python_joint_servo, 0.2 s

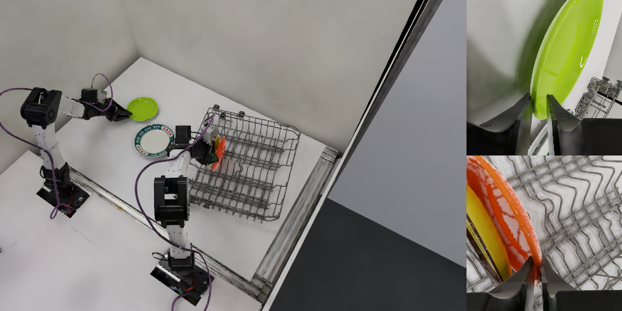R joints 33 104 73 -26 46 24, 406 -177 122, 72 -39 -57, -24 -91 33, 6. L joints 21 113 50 21 33 -63, 437 350 27, 77 -28 -58, 54 -20 82, 15. Camera -151 -598 1257, 45 28 -85, 53 -85 0
right.servo_j([0.583, 1.815, 1.278, -0.448, 0.811, 0.411])
right.gripper.move(0.006)
left.servo_j([0.373, 1.980, 0.867, 0.360, 0.572, -1.099])
left.gripper.move(0.015)

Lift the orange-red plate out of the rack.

right.servo_j([0.582, 1.755, 1.254, -0.432, 0.814, 0.411])
right.gripper.move(0.000)
left.servo_j([0.391, 1.925, 0.825, 0.346, 0.575, -1.096])
left.gripper.move(0.014)
